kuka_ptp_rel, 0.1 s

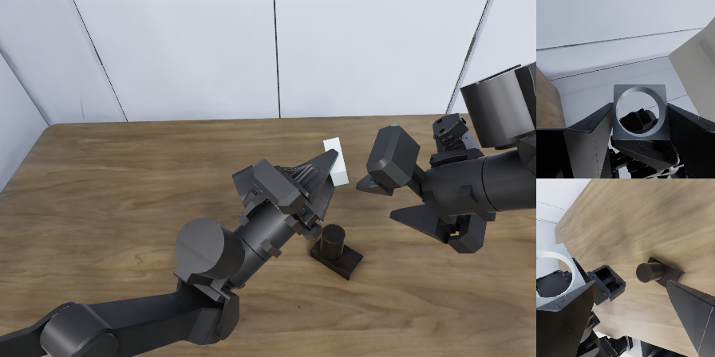R joints 30 65 66 -48 -19 55, 242 -48 169, 41 60 -69, -14 -70 -70, 68. L joints -33 74 18 79 16 -89, 265 17 210, 58 -72 38, -35 20 91, 42. Camera -62 65 551, 67 8 -74, 4 -100 -6

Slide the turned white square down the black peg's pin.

R: PTP_REL {A1 0.01, A2 1.52, A3 2.66, A4 -2.10, A5 -0.09, A6 3.42}
R: GRIP(68.4)
L: PTP_REL {A1 0.02, A2 0.21, A3 -0.14, A4 0.21, A5 -0.05, A6 -0.24}
L: GRIP(0.0)
